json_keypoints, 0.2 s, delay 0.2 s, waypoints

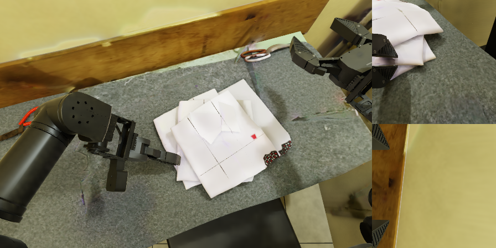R 481 -237 280, 96 13 -25, 14 -99 3, 108. L 314 149 34, -29 -65 -71, 29 64 -71, 13. Camera 204 146 718, 29 -9 -95, -29 -96 0
{"right": {"points": [365.5, -253.1, 309.3, 471.4, -173.8, 277.9, 489.9, -300.3, 281.2]}, "left": {"points": [348.8, 226.5, 119.0, 318.9, 159.7, 22.4, 309.2, 138.4, 45.9]}}

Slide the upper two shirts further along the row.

{"left": {"points": [353.1, 238.2, 136.2, 321.2, 167.3, 44.3, 315.3, 154.4, 58.4]}}
